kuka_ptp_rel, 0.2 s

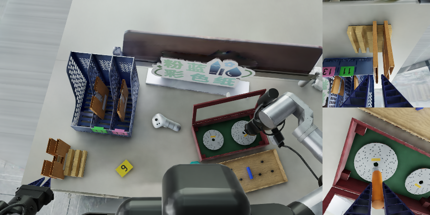R joints -45 -71 45 -98 -75 76 88, 371 -318 109, 0 0 -100, -61 79 0, 18. L joints 66 46 43 -127 94 44 -54, 171 473 180, 54 -7 -84, 12 99 0, 21. Camera 71 49 1255, 33 0 -94, -2 -100 0

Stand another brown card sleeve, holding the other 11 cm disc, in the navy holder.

R: PTP_REL {A1 0.23, A2 0.25, A3 0.13, A4 0.41, A5 0.28, A6 -0.43, A7 -0.24}
R: GRIP(0.0)
L: PTP_REL {A1 -0.59, A2 0.25, A3 -0.87, A4 0.29, A5 -0.82, A6 -0.45, A7 -0.34}
L: GRIP(22.1)
